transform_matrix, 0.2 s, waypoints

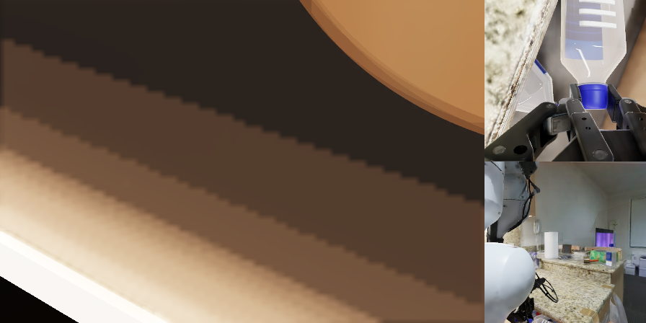R 269 183 -43, 9 -32 -94, -93 -37 4, 30. Camera -23 871 741, 40 -67 -63, -86 -51 0
matrix: 0.362 -0.928 0.088 0.269 -0.873 -0.370 -0.317 0.183 0.327 0.038 -0.944 -0.043; gripper: 0.030

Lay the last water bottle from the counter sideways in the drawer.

matrix: 0.566 -0.820 0.089 0.268 -0.750 -0.556 -0.359 0.176 0.343 0.137 -0.929 -0.056; gripper: 0.000
